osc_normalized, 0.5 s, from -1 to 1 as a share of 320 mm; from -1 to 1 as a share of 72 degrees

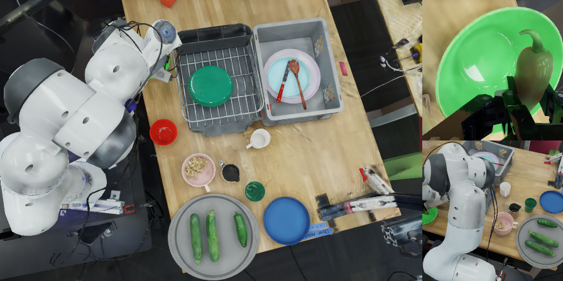R 290 444 103, -32 28 -91, -84 35 41, 27. Camera 442 -86 1114, 3 15 -99, 98 -18 0

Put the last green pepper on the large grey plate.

[0.000, -0.001, 0.000, 0.000, 0.000, 0.000, 0.62]
